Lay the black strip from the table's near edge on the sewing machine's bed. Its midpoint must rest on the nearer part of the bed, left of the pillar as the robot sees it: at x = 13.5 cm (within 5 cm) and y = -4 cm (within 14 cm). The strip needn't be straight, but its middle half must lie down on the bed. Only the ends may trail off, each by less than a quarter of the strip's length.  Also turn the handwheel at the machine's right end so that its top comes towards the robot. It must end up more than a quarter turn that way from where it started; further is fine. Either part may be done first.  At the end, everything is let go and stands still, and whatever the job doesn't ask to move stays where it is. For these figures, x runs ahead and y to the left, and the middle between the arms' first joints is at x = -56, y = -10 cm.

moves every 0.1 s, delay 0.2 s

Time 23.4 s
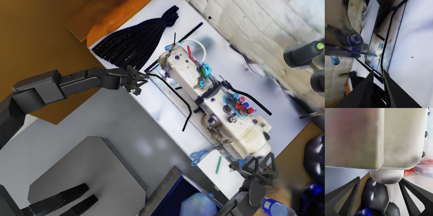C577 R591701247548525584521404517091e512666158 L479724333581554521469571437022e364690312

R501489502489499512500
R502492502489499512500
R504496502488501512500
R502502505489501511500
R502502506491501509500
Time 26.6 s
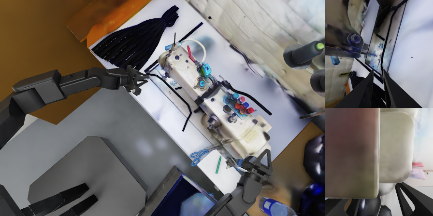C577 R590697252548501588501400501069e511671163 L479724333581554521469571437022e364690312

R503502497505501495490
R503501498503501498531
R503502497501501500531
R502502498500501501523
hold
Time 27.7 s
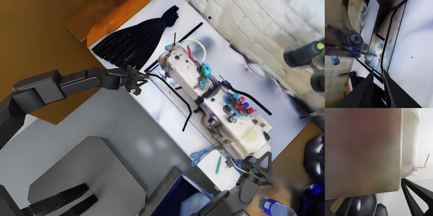C577 R590698251549488586491401492099e509675168 L479724333581554521469571437022e364690312

R490502484
R488495495502498500500
R487493498502498500500
R488494492
R494498487
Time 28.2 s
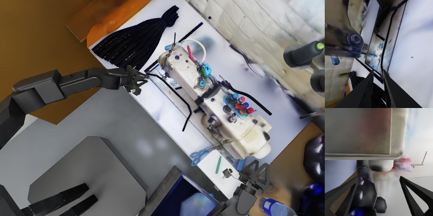C577 R587699241549489586490401492099e508677155 L479724333581554521469571437022e364690312

R494497491
R493497495
R492497496e496505490
R494498494
R494497493
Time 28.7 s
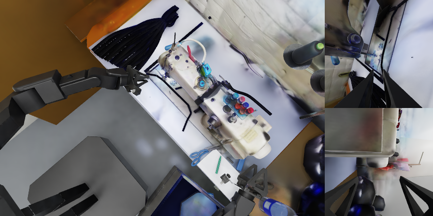C577 R585697236549488586490401492099e507677148 L479724333581554521469571437022e364690312

R495498496
R496498499
R496500501
R496500502
R497501501
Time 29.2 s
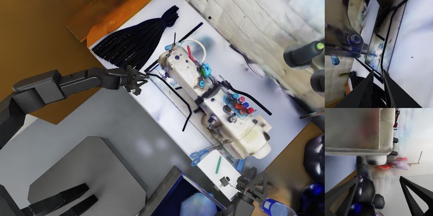C577 R584697234549488586490401492099e506677145 L479724333581554521469571437022e364690312

R497500501
R498500501
hold
hold
hold
hold
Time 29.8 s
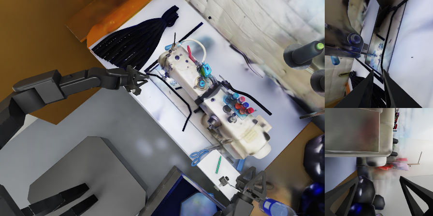C577 R583697235548488587490401492099e506677145 L479724333581554521469571437022e364690312

hold
hold
hold
hold
hold
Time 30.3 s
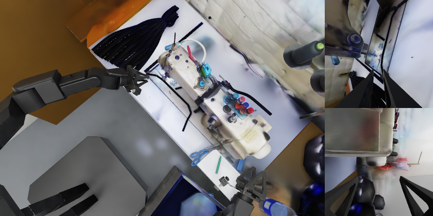C577 R583697235548488587490401492099e506677145 L479724333581554521469571437022e364690312

hold
hold
hold
hold
hold
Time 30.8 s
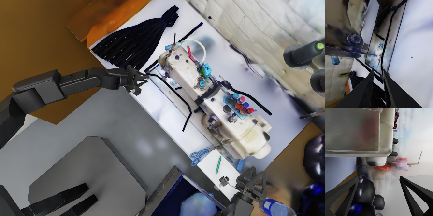C577 R583697235548488587490401492099e506677145 L479724333581554521469571437022e364690312

done
